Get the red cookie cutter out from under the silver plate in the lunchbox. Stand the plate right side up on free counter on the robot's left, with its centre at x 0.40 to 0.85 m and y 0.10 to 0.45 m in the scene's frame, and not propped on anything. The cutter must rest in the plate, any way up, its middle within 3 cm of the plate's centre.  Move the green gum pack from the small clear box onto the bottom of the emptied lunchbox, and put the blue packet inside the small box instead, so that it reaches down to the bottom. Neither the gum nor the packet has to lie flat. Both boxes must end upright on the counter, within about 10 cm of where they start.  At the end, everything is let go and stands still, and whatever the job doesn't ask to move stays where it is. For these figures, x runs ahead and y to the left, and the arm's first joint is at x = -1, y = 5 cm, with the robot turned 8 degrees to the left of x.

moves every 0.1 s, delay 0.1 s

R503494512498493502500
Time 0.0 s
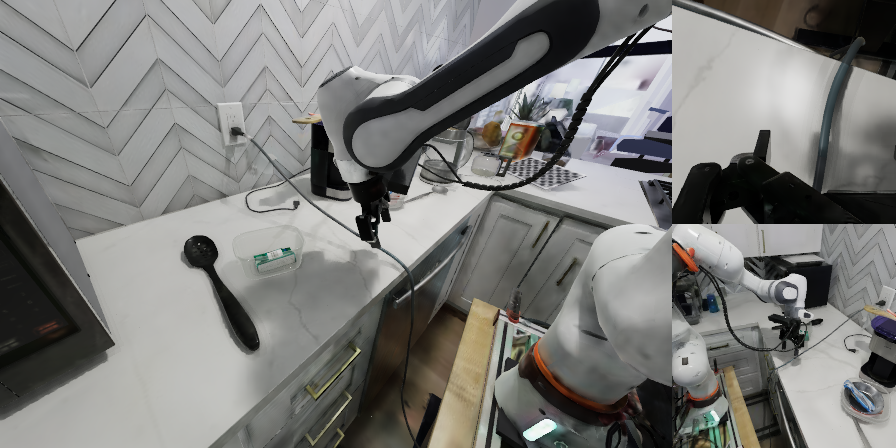C532 R536584370538592506462522410087e602472305

R505488524496486503500
R509484542494476505492
R512480557494470507492
R515479565493466508489
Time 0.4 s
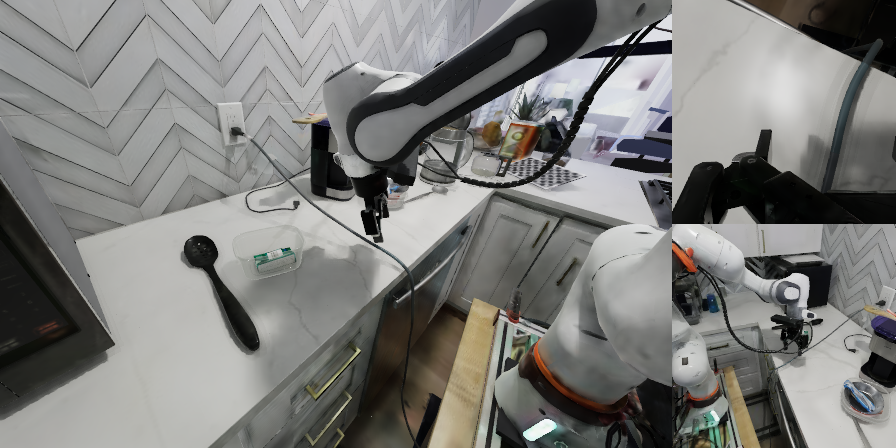C532 R537582378534594507478515404079e603472306

R516479568492464509500
R516481569492462509492
R515482569492462509500
R514485569492462508492
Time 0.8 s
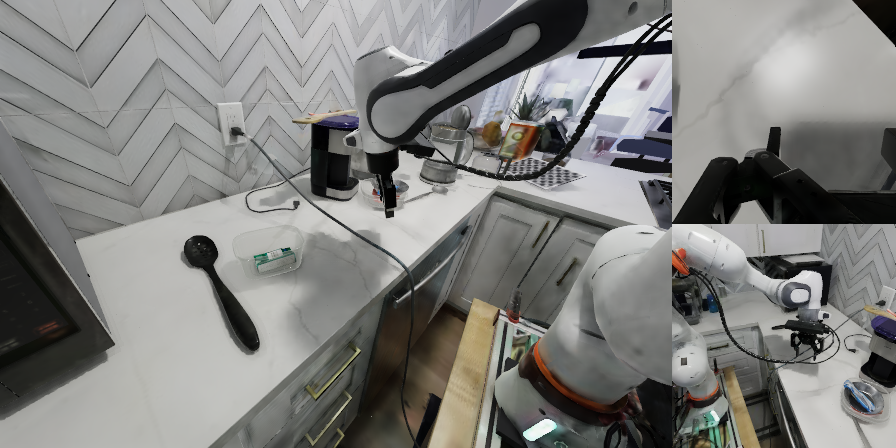C532 R543577398523597509513507401070e605472309

R511487569491462508495
R509490571491462508492
R508491573491461508500
R508493574491462508500
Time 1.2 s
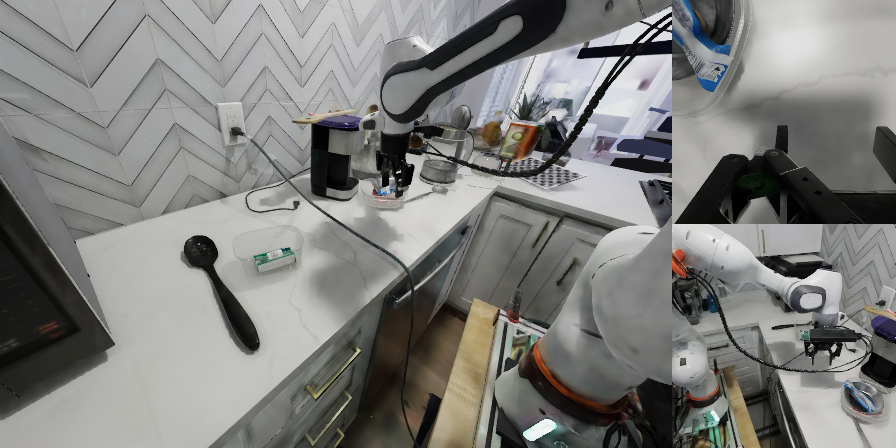C532 R548573416511599507548500412061e603473315

R508494575491462508500
R508495575491463508500
R509496573491463507500
R508500564491467505500
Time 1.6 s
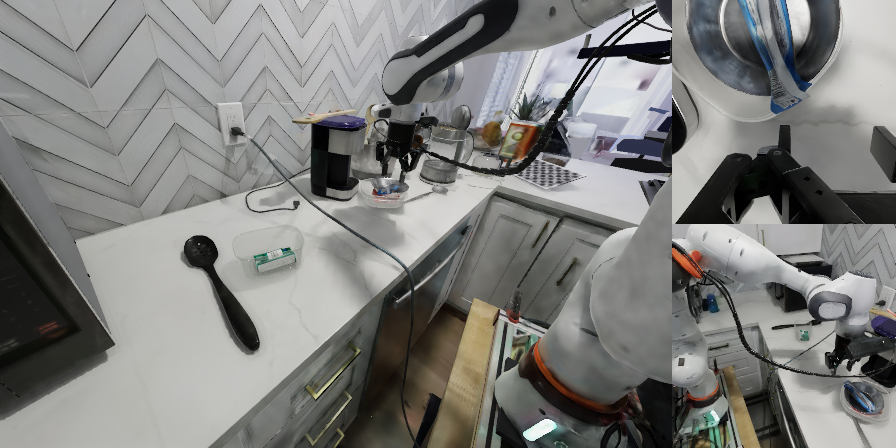C532 R552571436500600501576501436061e596476326

R506503555492471504500
R501504537494480502500
R498502523496488501500
R496499511497494501500
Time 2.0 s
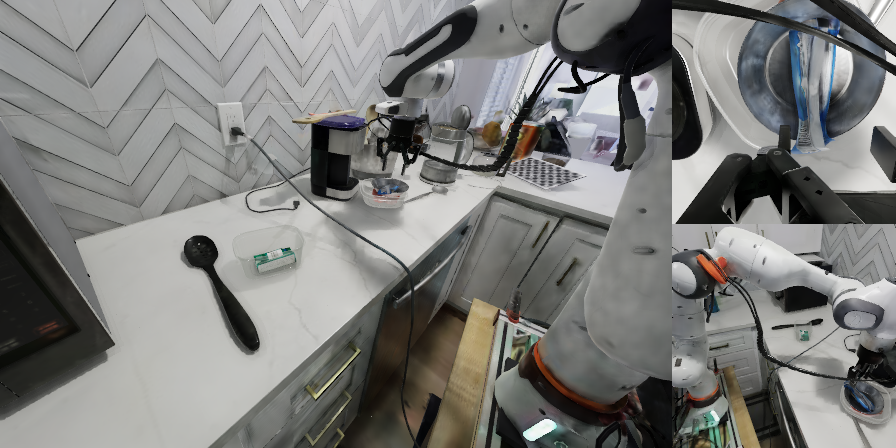C532 R555573448498600496589500454061e589481336

R496496504498497501500
R498495501498498501500
R499495500498498501500
R499497500
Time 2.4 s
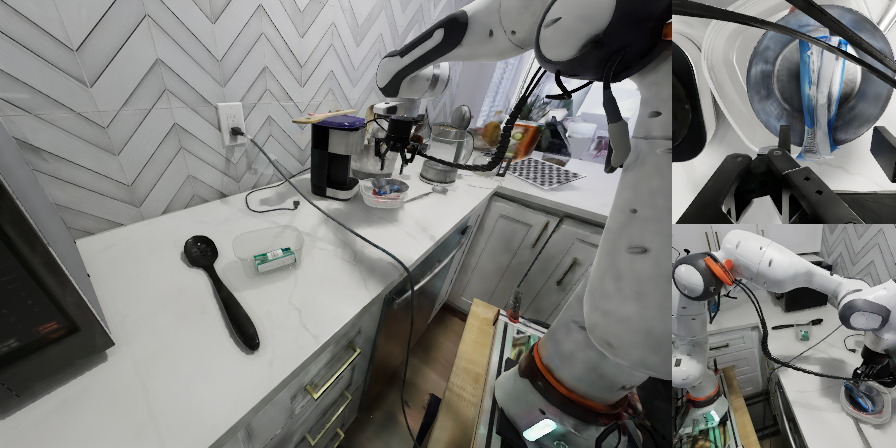C532 R554572449498600495590499456061e588483339

hold
hold
R500502501
hold
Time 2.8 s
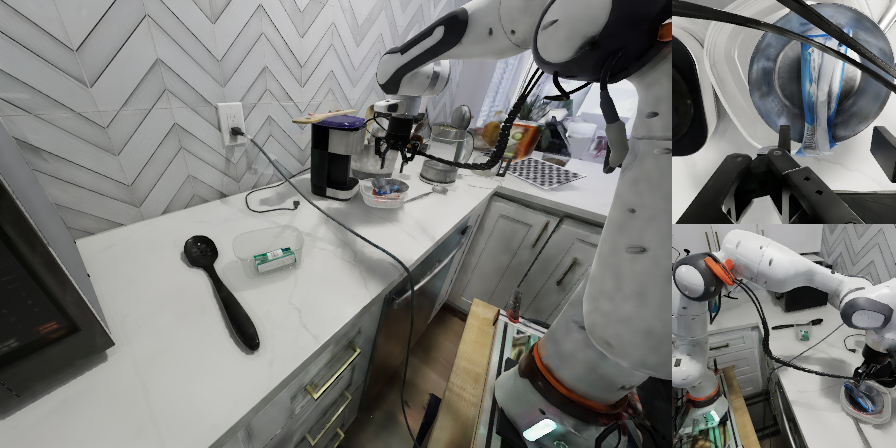C532 R554572449498600494590499457061e588483339

hold
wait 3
R500510499
R501521498
R502533498
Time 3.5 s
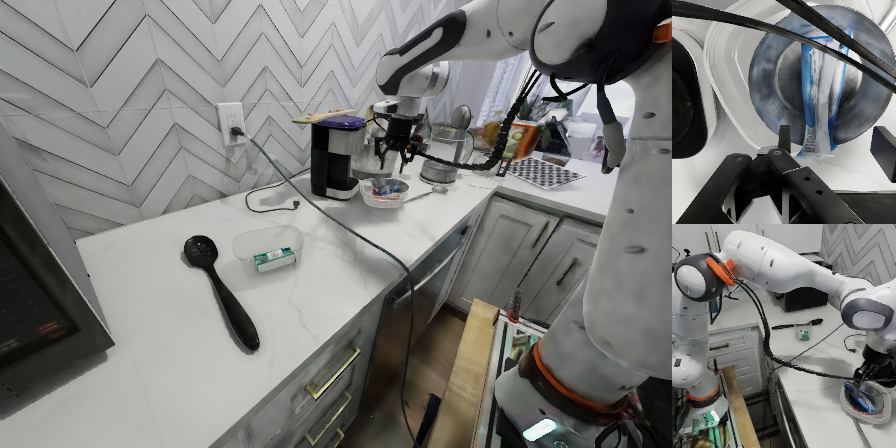C532 R554573449498600494590499457061e587484340

R502541499501499501500
R501541501
R501538501
R500529501
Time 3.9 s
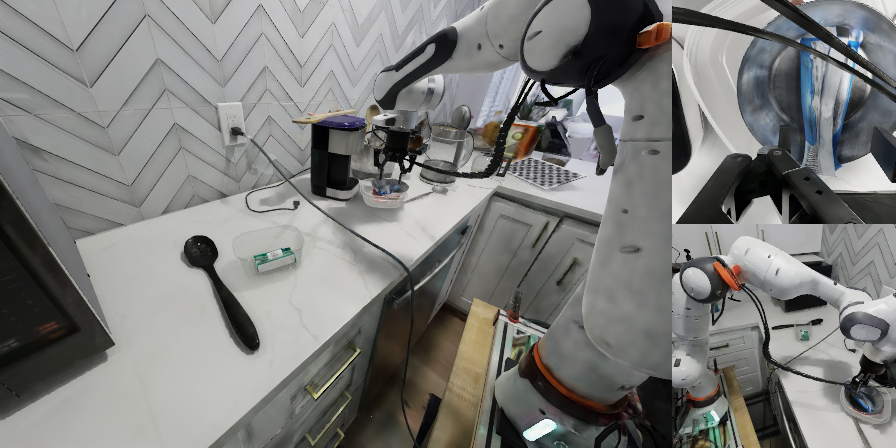C532 R554584449498600492590498457061e586485342

R500522501
R500513501
R500507501
R500504501
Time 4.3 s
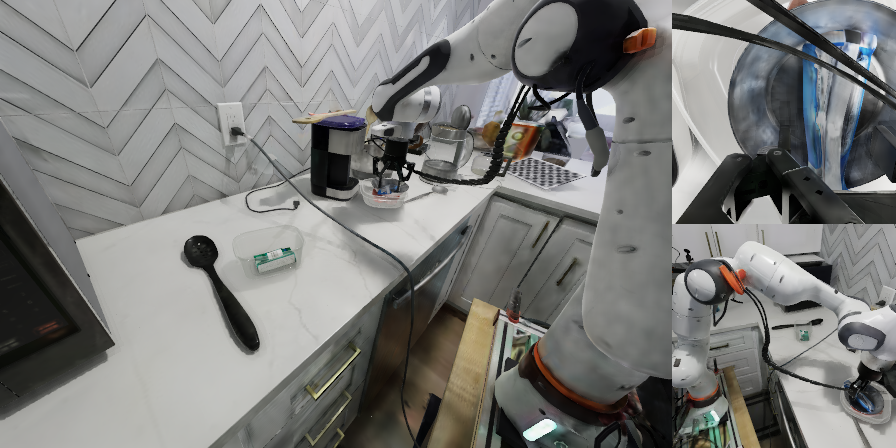C532 R554588449498600492591498458061e585486343

R499503501
R500503499502500501460
R500501498501500501460
R500499497500500501460
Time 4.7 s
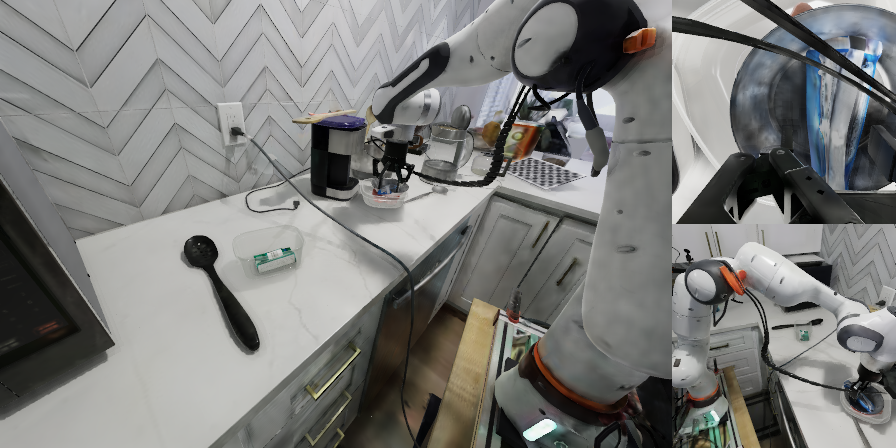C532 R554590450498600494591499458047e585486343

R500497498500500501460
R500497498500500500463
R500497499500500500464
R500499499500500500464
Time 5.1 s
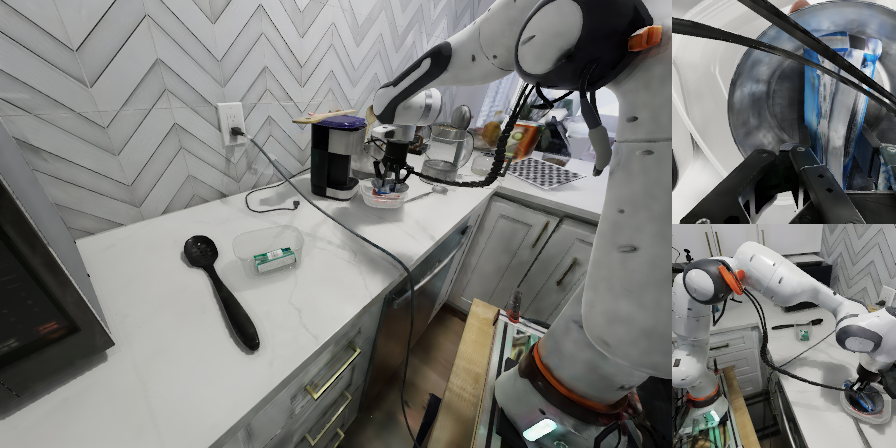C532 R554589449497600494591500458036e586486342

hold
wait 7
R500488501
R500475501
R497467493501509498490
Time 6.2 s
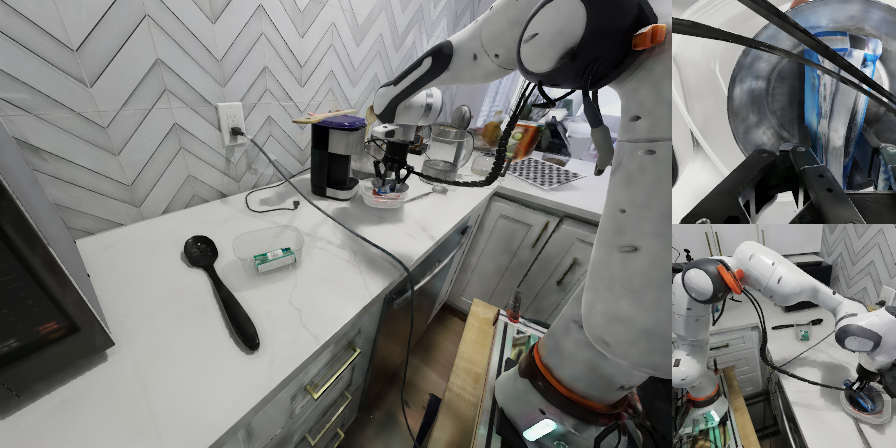C532 R554588449496600495591501458036e586485341

R495462484501518497490
R491469466501528494490
R487479450501535493490
R485494438501539492490
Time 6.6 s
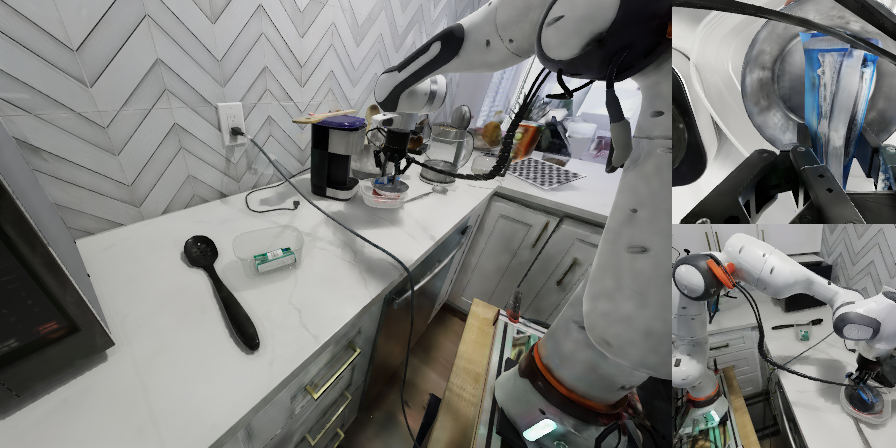C532 R551579445498600498580500439036e589481336

R485504435502541493490
R487516439504542493490
R488524443505543493490
R492534453506543493490
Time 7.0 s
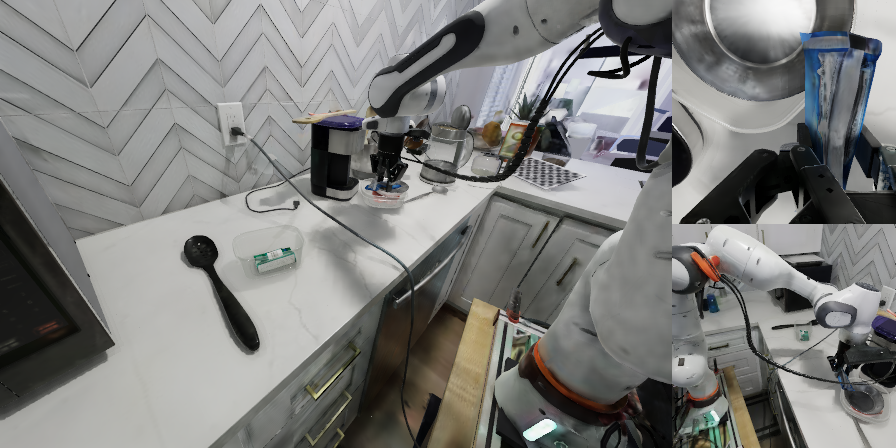C532 R545583426505600499544497410036e592477326

R494542462506543493490
R499543476505533495490
R502542487504522496490
R503532497503513497490
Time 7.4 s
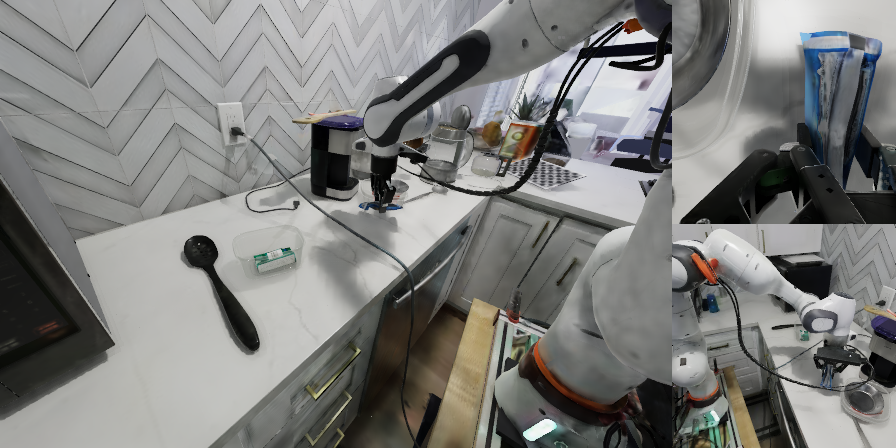C532 R543595417509600500516498401036e592477324

R503525503502507497490
R502515505502504498490
R501508506502503498490
R500504505502503498490
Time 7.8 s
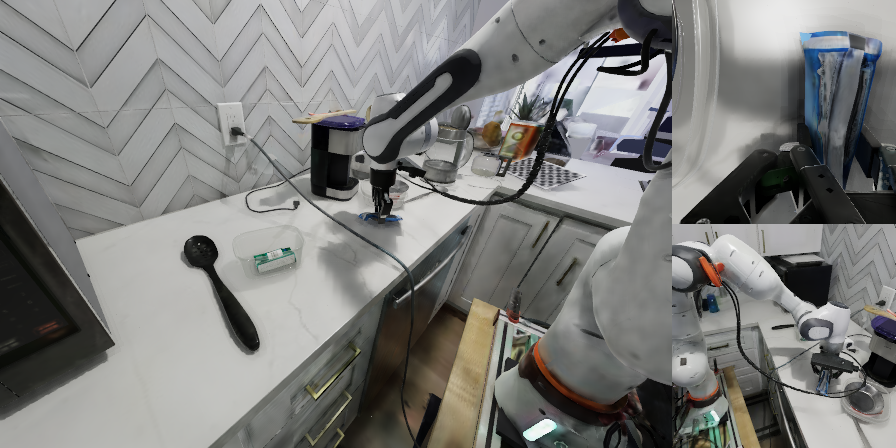C532 R543600417510600500513499401036e591477325

R501501505501503498490
R501501505501502498514
R501501505501502498510
R501501505501502498510
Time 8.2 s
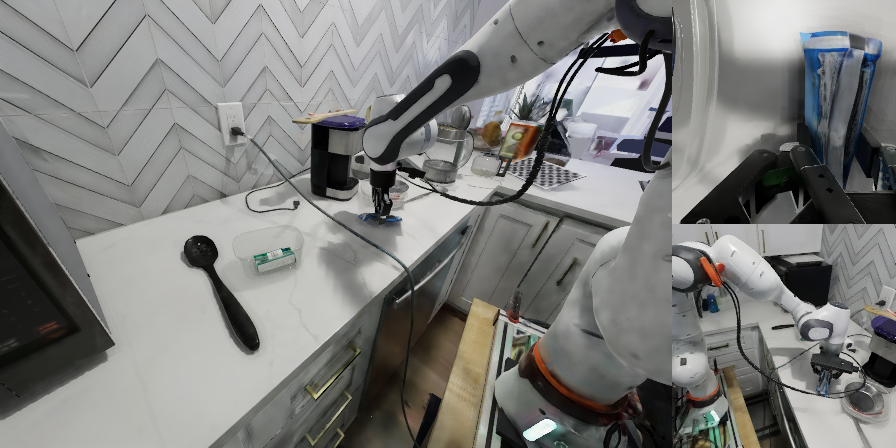C532 R544600417510600500511499401044e591477326

R500501505
R499501504
R499501504
R500500503
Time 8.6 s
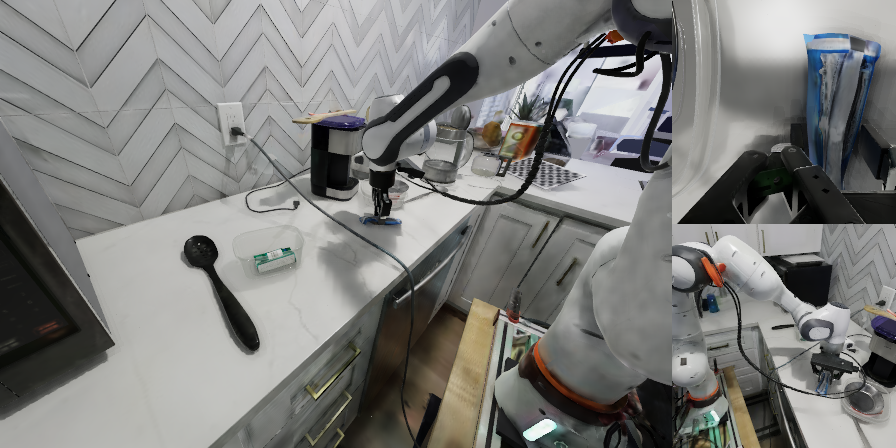C532 R543601417511599501510500401045e590477326

hold
hold
hold
R501499498
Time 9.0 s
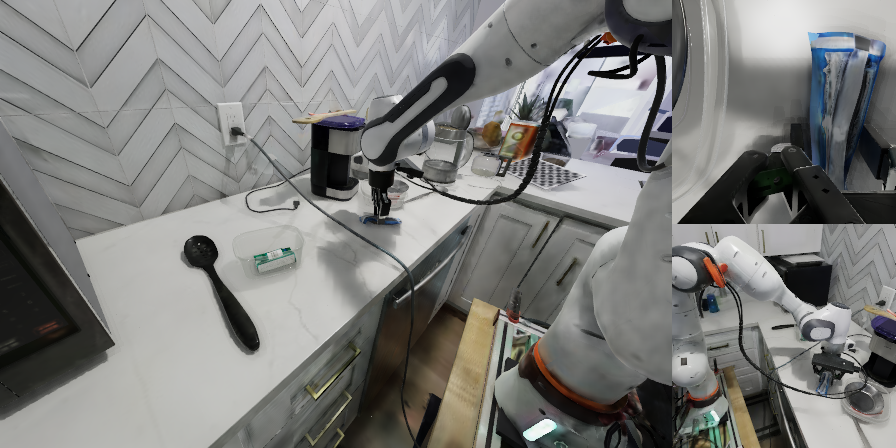C532 R543601418511599501510500401045e589478327

R501499498500499500511
R501499498500499500511
R501499498500500500508
R500499498
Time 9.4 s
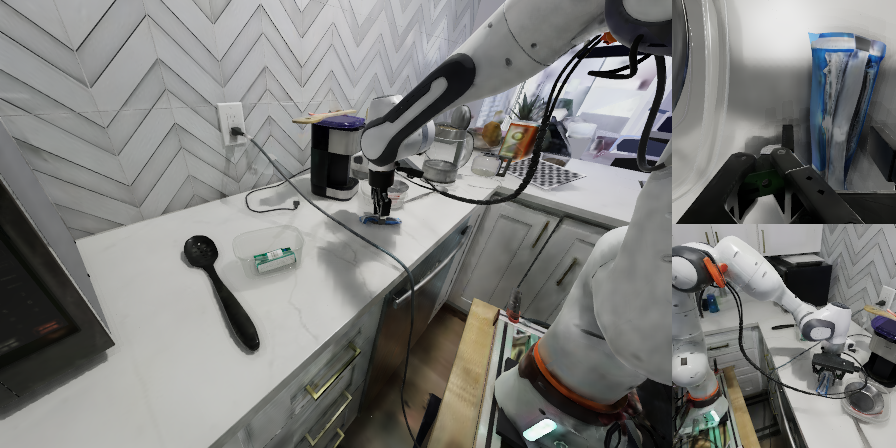C532 R543601418511599501511500401057e590478326

R501499498
R501499498
R501499498
R501499498
R501499498
R501499498
R501499498
R501500498
R501500498
R501500498
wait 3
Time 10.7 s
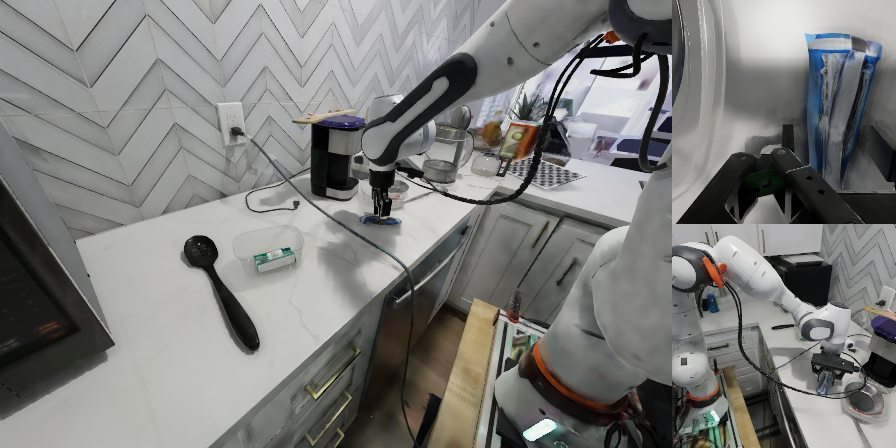C532 R544600418511599501510500401057e590477326

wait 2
R499489500
R499478500
R499467502506506499492
R499460504513513499492
R497459506519519498486
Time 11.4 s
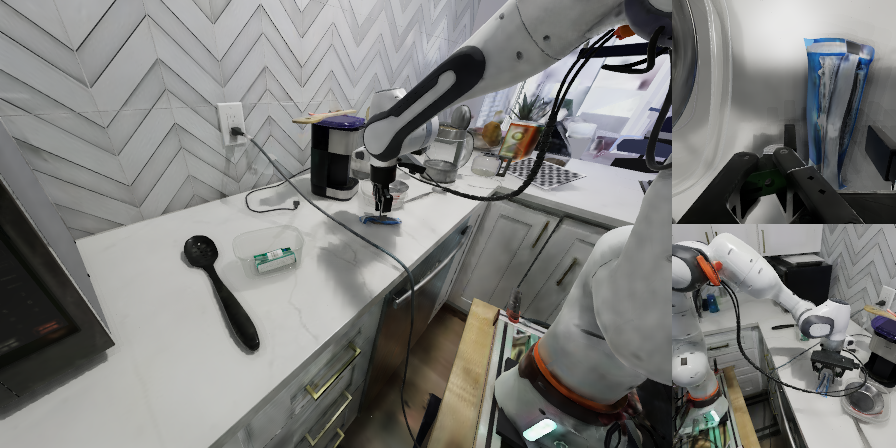C532 R544594419512599506506506400048e593476323

R496462506522522498491
R495467510524523498485
R493472515525524499491
R492478522525524499486
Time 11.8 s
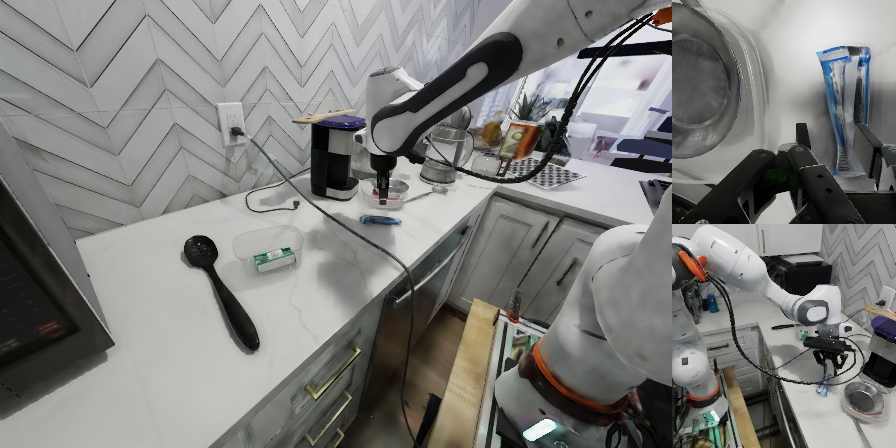C532 R545581423522593528481533407030e598474318

R491483527525524499492
R491490532525524499494
R491494536524523498500
R493502534521521498500
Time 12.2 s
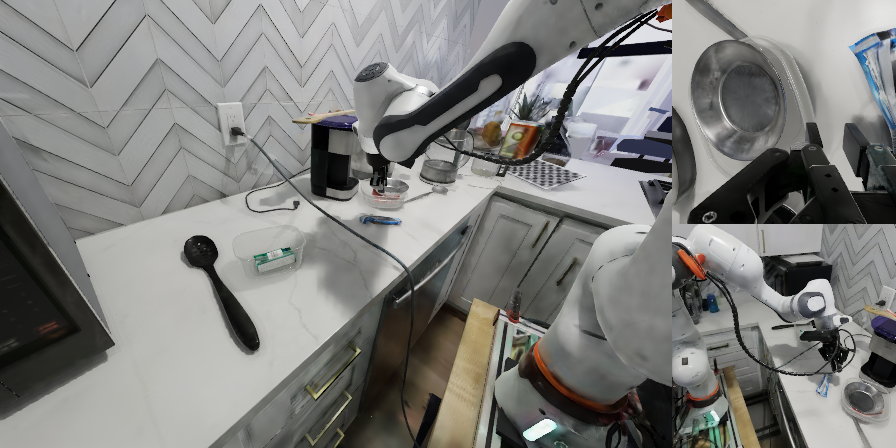C532 R544576429530585544463553423023e597474318

R494509531517519497500
R494510523511513497500
R493508515506508497500
R493505510502504497500
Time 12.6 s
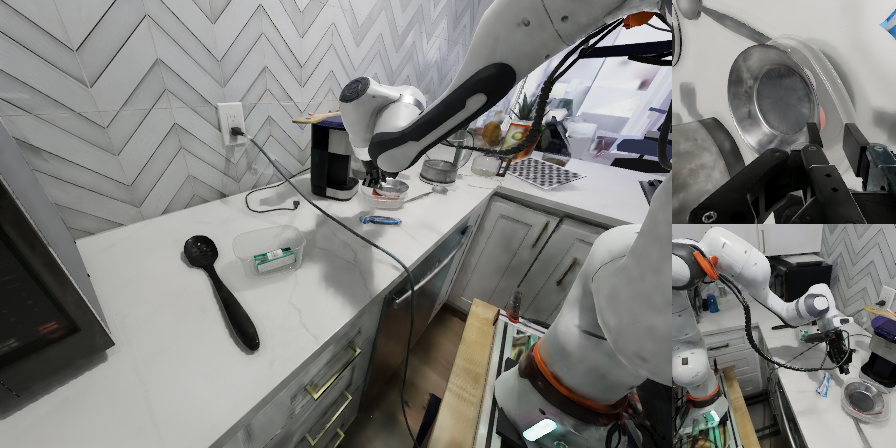C532 R544578435538578550453563438023e592476321

R494502507501502498500
R495502505
R495502504
R495503504
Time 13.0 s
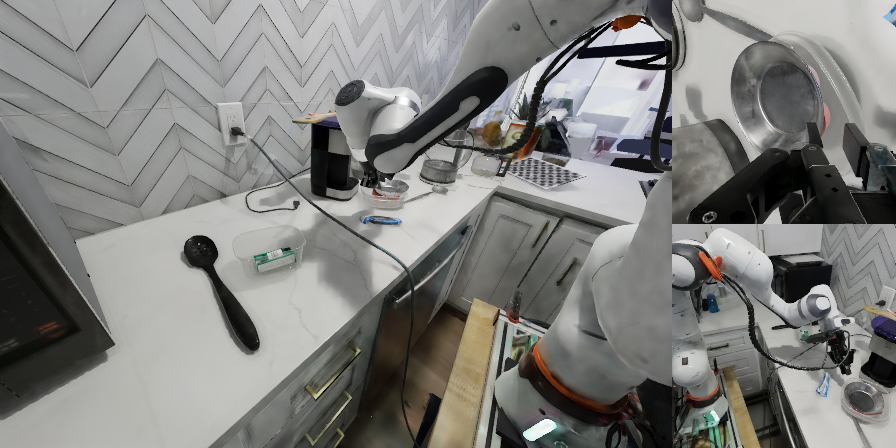C532 R544577436539577551452564440023e590476322

R496503503
R498503503
R500502502
hold
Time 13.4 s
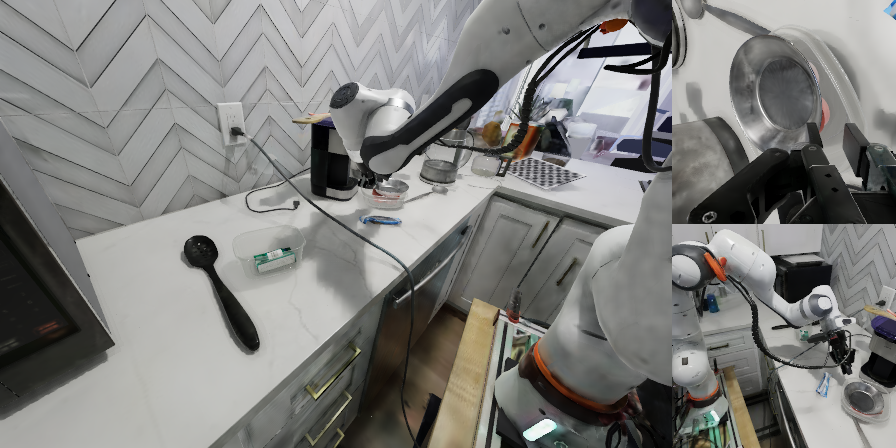C532 R542578437540576551453565440023e589477323

hold
R502499499
R502499499
R501499498
R501499498
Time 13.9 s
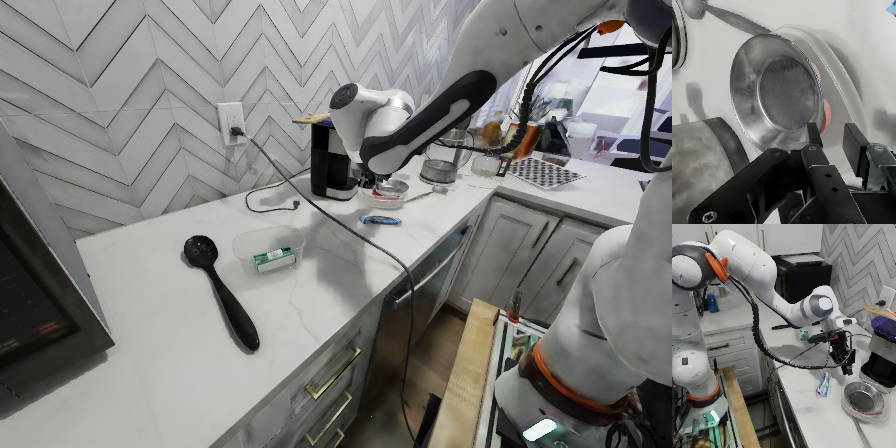C532 R543578438540576551453565440023e588477324

R500499498
R500499498
R500499498
R500499498
R501500498
R501501498
R501501498
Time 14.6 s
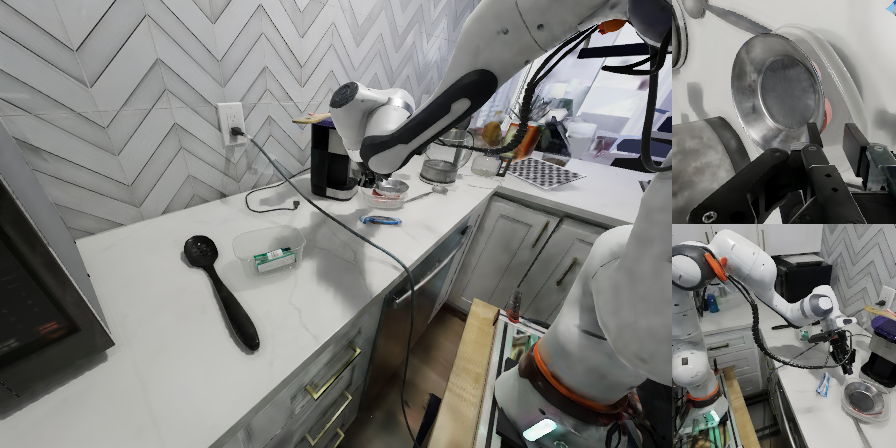C532 R543578438540576551453565440023e589477324

R501502498
R501502498
R500501498
hold
hold
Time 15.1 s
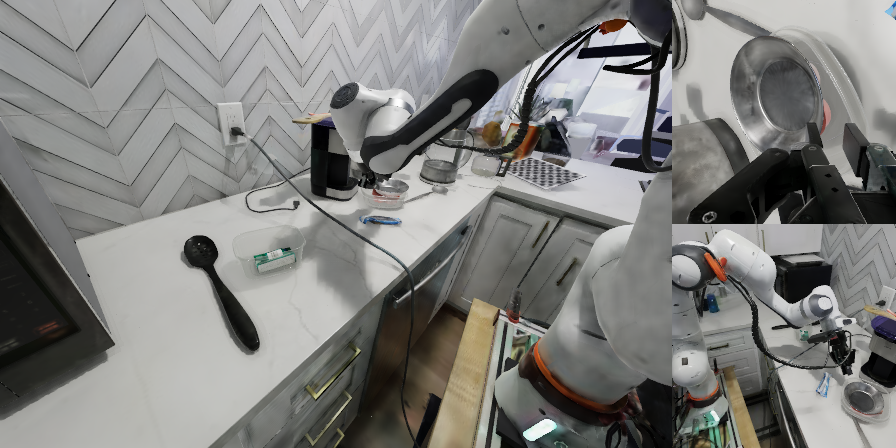C532 R543578437540576550453565440023e589477324

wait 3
R505509506
R510517511
R513524517
R513529522
R510526522
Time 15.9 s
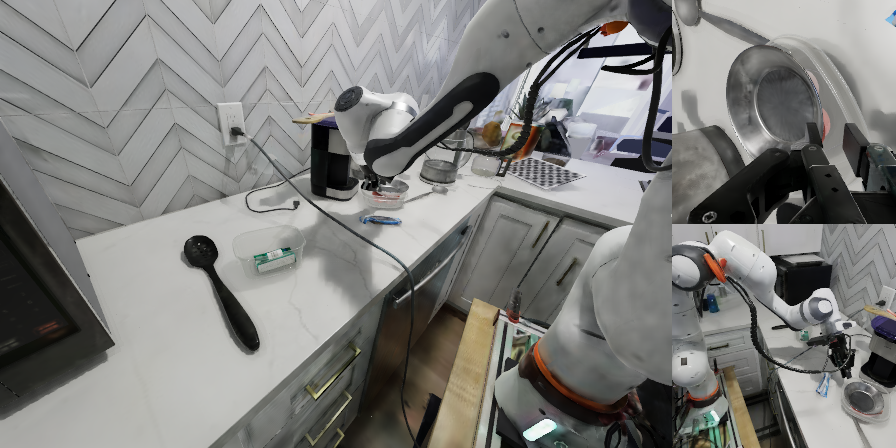C532 R547582438540578549452563439023e589477325

R507522521
R503515516
R499508513
R499509511
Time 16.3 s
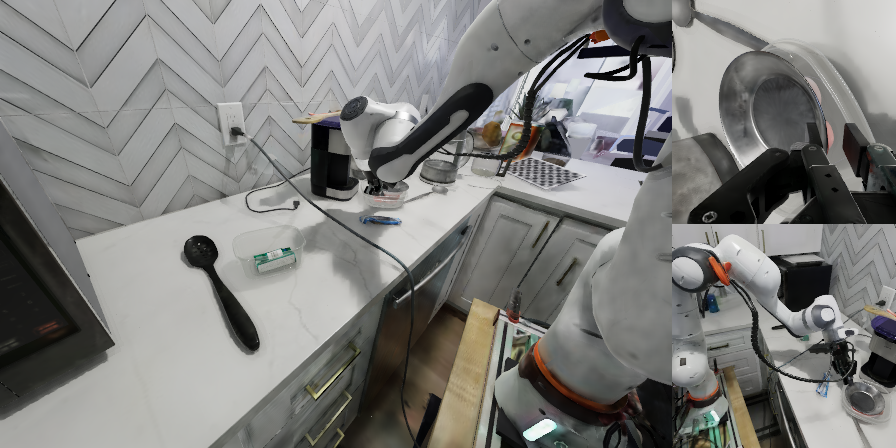C532 R549586441540578549452563439023e588478327

R499509510
R499509510502499499477
R499509510502499499477
R499508509501499499480
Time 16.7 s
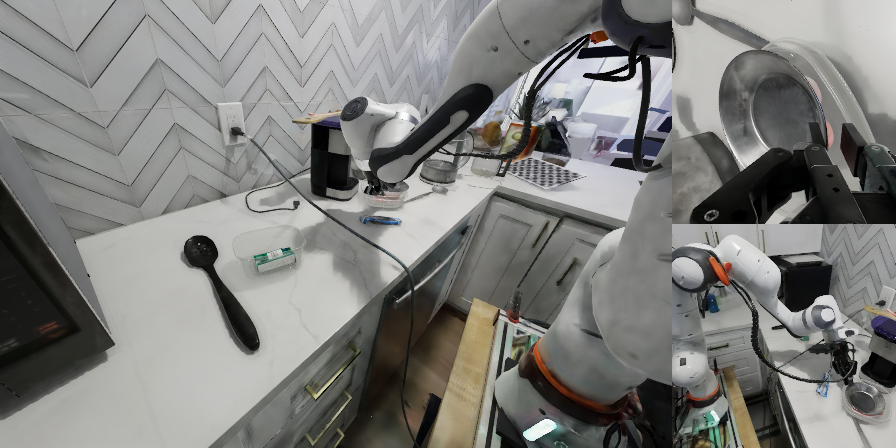C532 R549587442540577549453563439010e587478327

R498504507501500500491
R497501504
R497501502
R497501501
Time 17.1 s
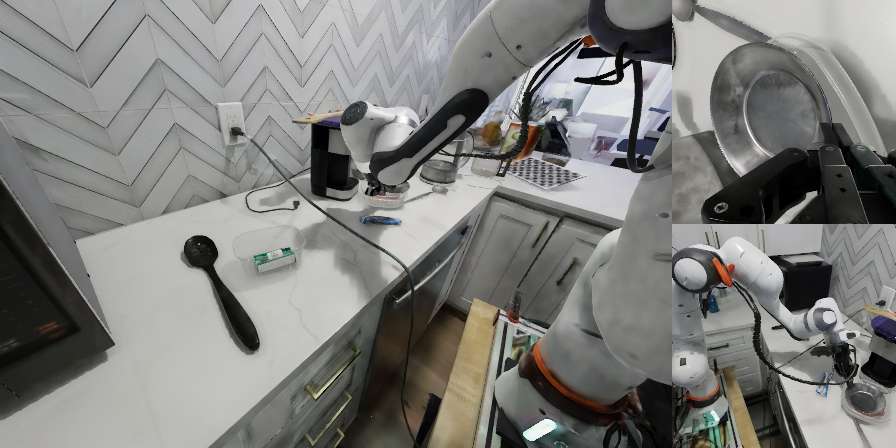C532 R549588443540577550453564439004e586479328

R497501500
R497501500
R497501500
R498501499
R498501499
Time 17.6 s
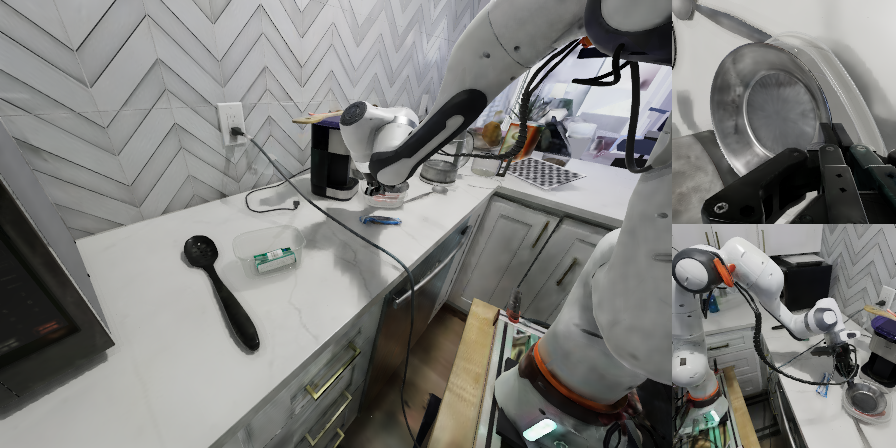C532 R549588444540577550453564439004e586479329

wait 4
R500491499
R500481499
R500469499
R501458499
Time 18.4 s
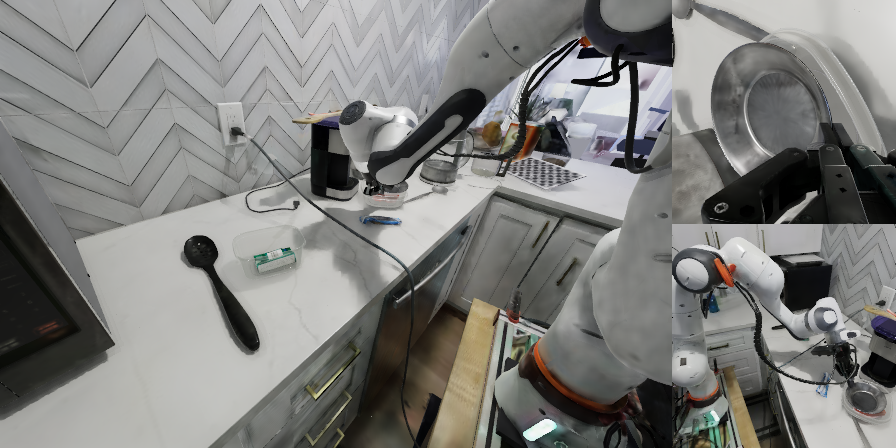C532 R547587444539577550452564440004e586479328

R504452498
R508450496499499497497
R510460494499499496497
R510470493499499496497
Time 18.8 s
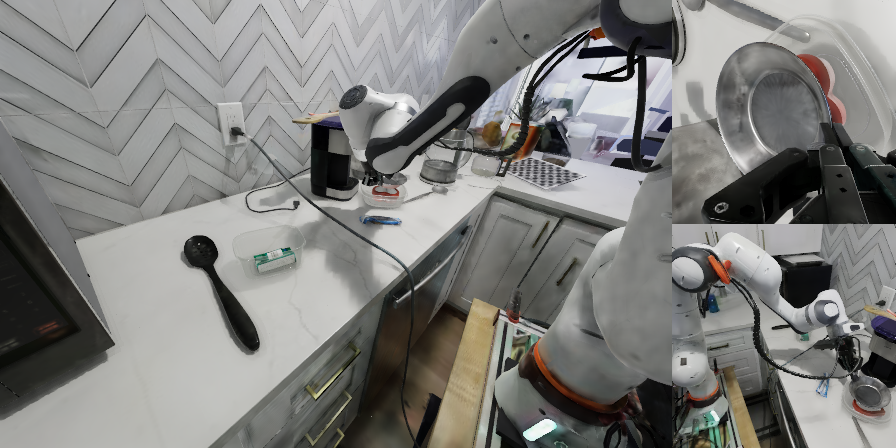C532 R546578445537577551451563440004e588478327

R510479493499500496497
R510484493499500496497
R510485493498500496497
R510485493498500496497
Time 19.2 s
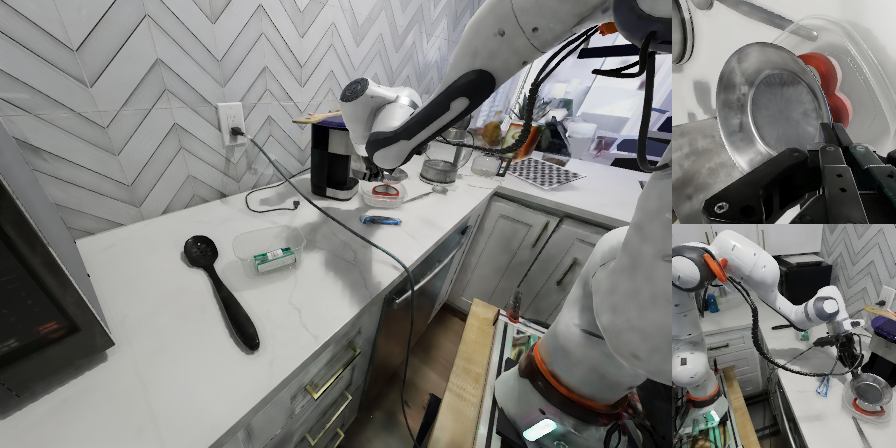C532 R546576445538577551451564440004e589477325

R508486494499500497497
R505488496
R503493497
R501499498
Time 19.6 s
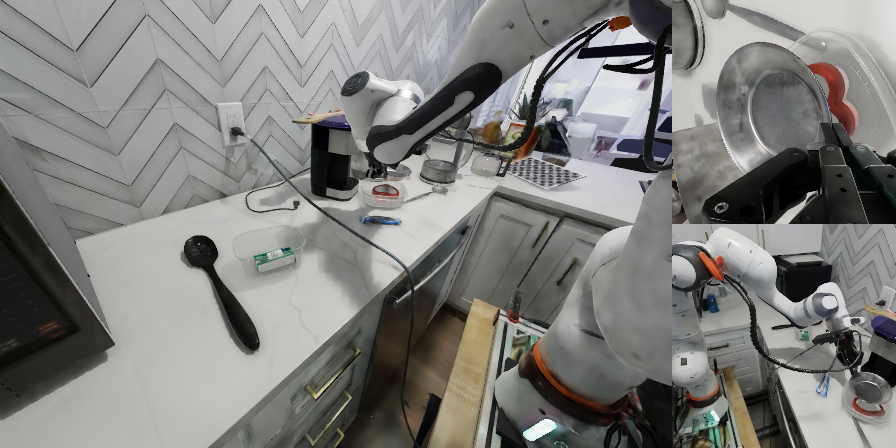C532 R548572444540577551453564440004e591477324

R501503499
R501505500
R501504500
R500503501
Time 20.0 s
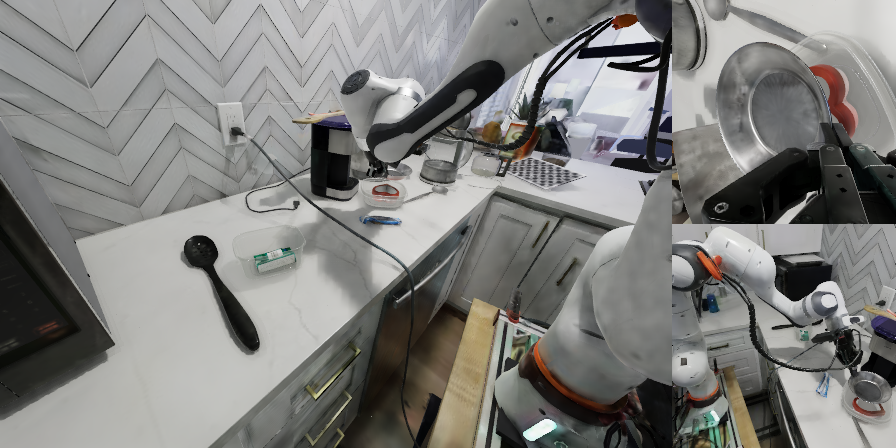C532 R548572443540577550453564439004e591476323

R500502502
R500501502
R499501502
R499501502
R499501502
R498501502
R498501502
R498501502
R498501502
R498501502
R499500502
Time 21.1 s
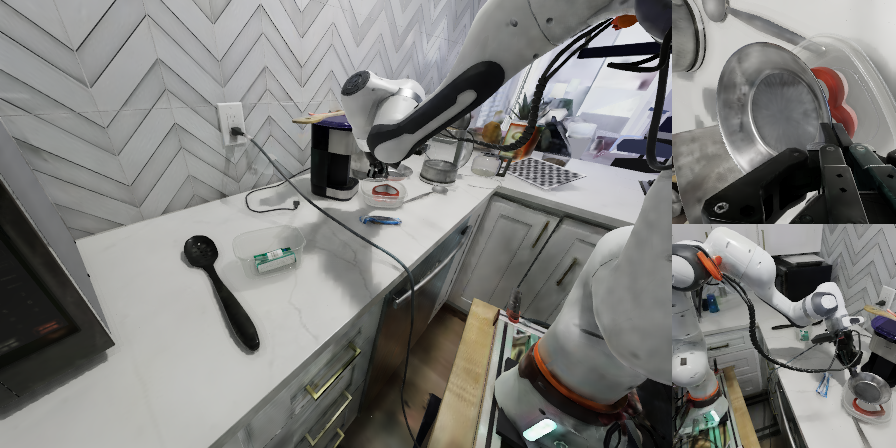C532 R549573443540577550453564439004e591477324

hold
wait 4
R494493489
R488487477
R478480455
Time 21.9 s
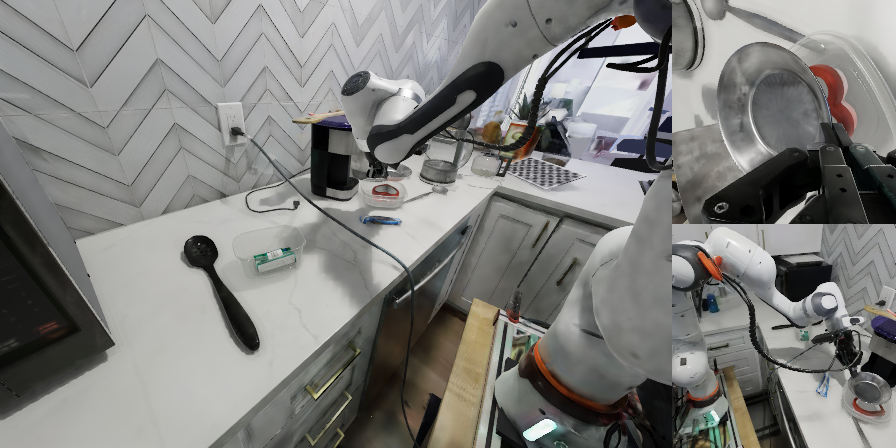C532 R547573443539577551453564439004e591476322

R474473436500499499497
R472471420
R473472411
R477476408499500499497
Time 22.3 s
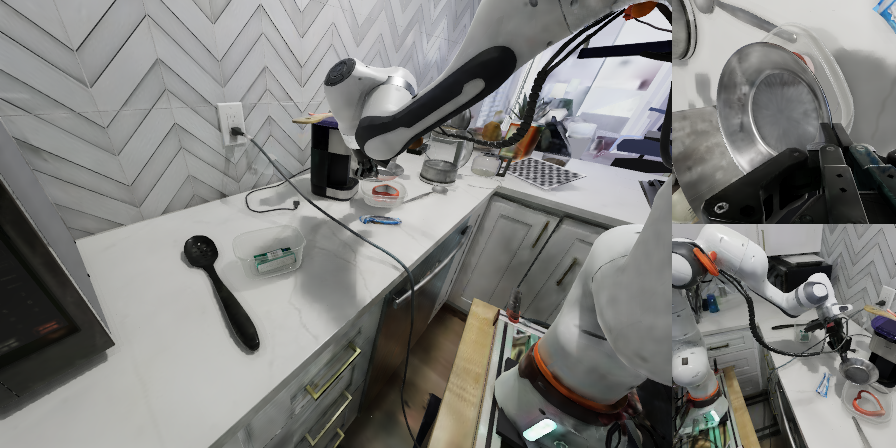C532 R535566426538577552454564439004e594475317

R479480409
R480485410499500498497
R480488412
R479493413499499498497
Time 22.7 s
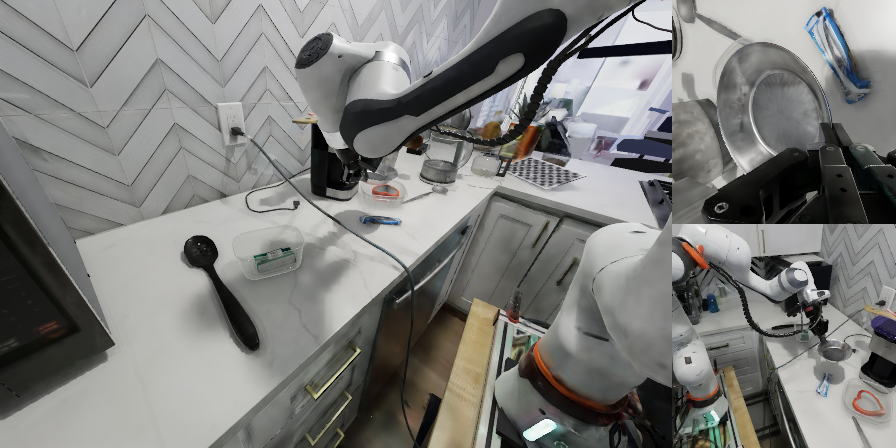C532 R523561401537577552454564438004e598473309

R479497414
R479503416
R480508418
R480518421500500497497
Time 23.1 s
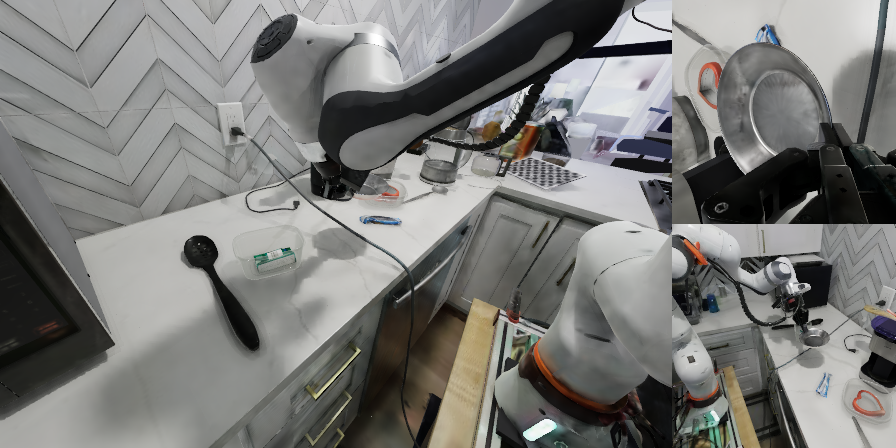C532 R513562375535578552455563437004e598473305

R479527425500500497497
R482543435501500497497
R484555444501501496497
R491563460500501496497
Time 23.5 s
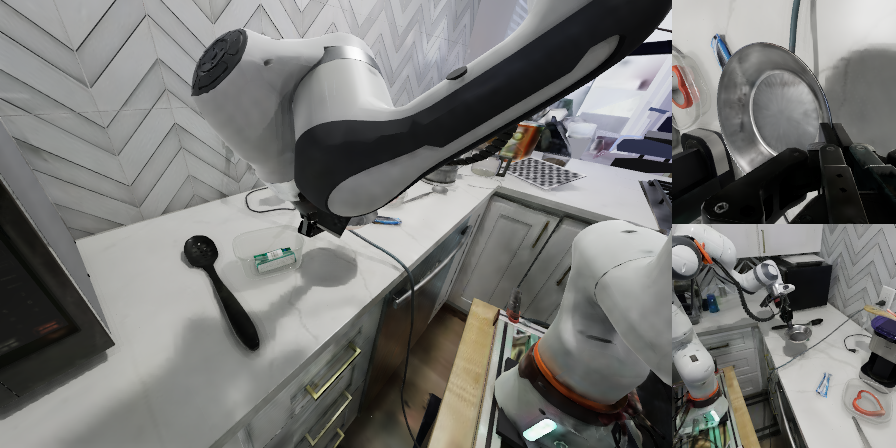C532 R505572354534578553456563436004e592474305

R494568473500501497497
R498561486
R501551494
R502534499
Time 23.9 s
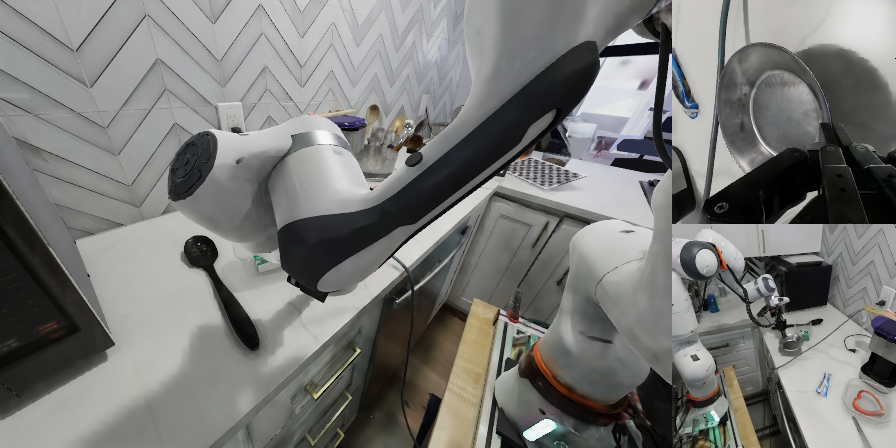C532 R503591347536578551456563435004e582477307

R502522501
R503510502
R503503502
R504503501
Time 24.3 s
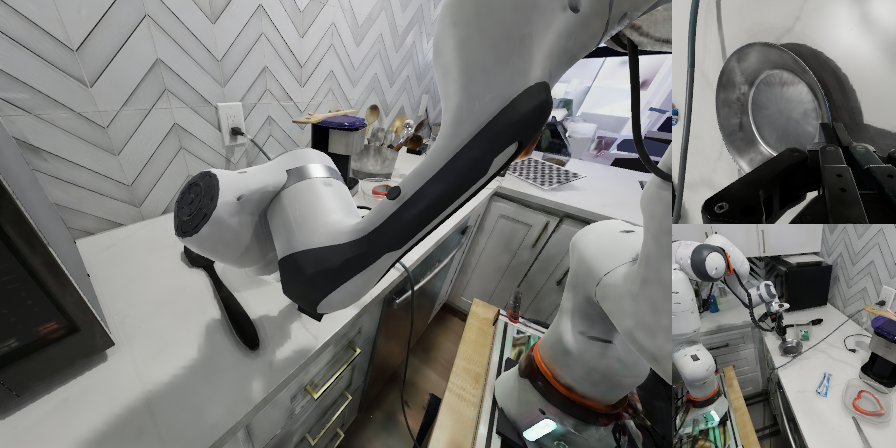C532 R502596347537578551457563436004e578478308

R504503501
R504503501502499500514
R504503501502499500509
R504503501501499500508
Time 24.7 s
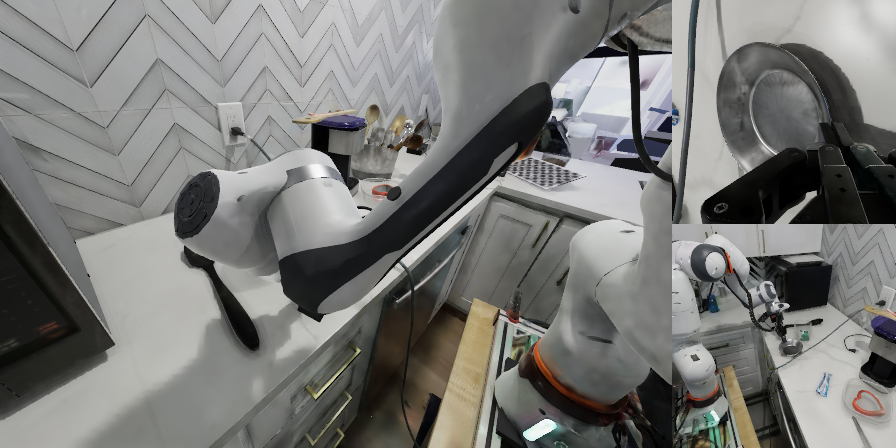C532 R502597347536577552456563436015e578478308

R503501501
R502499501
R500497501
R500497501
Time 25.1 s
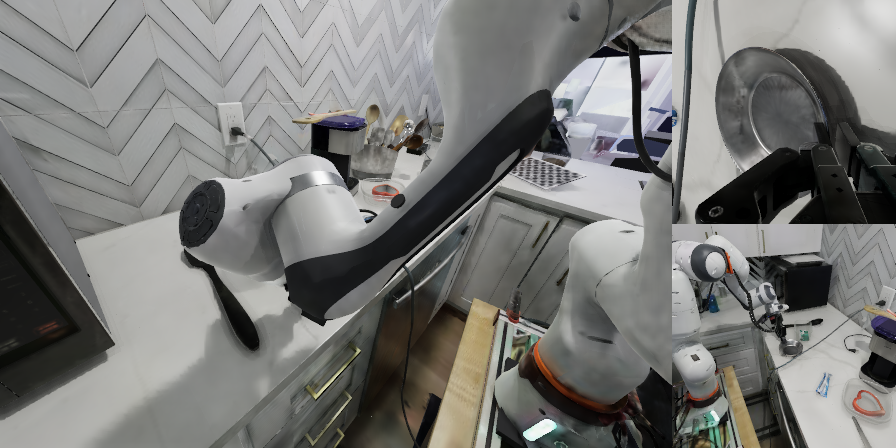C532 R503598347536577553457564436012e578478308

R500497501
R500497501
R500497500
R500497500
R500498500500500500509
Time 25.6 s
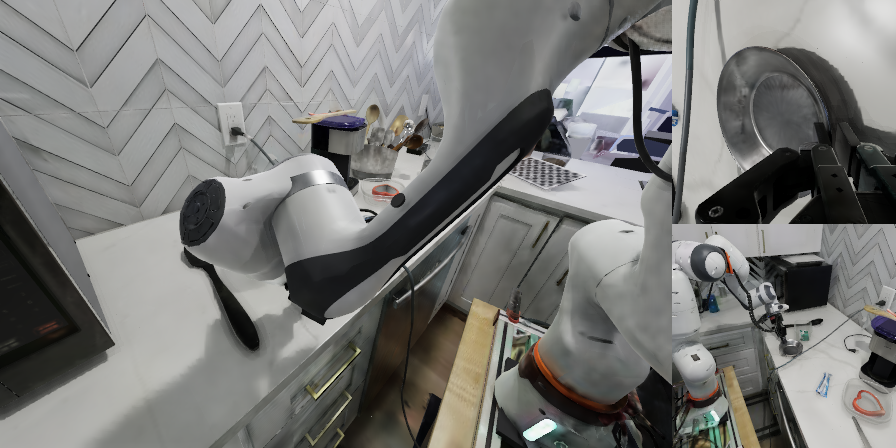C532 R503597347536577553457564436014e578478308

R500499500500500499509
R501499500500500499506
R501500500
hold
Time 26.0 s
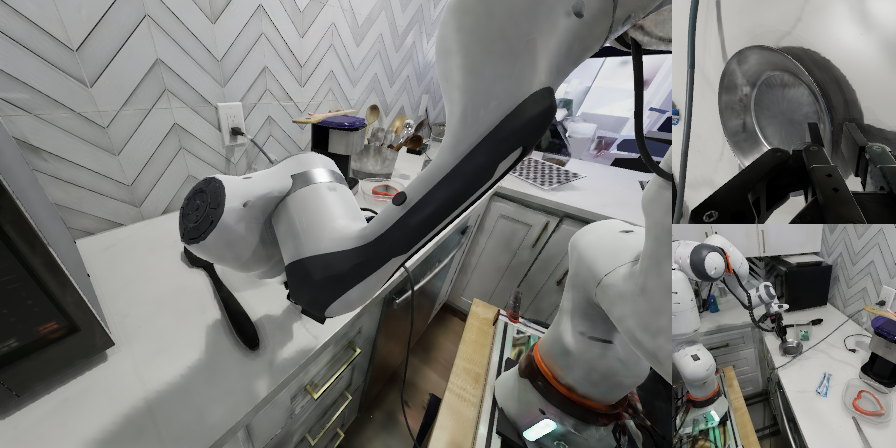C532 R503597347536577553457564436022e578478308

hold
hold
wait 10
R495492494
R492484489
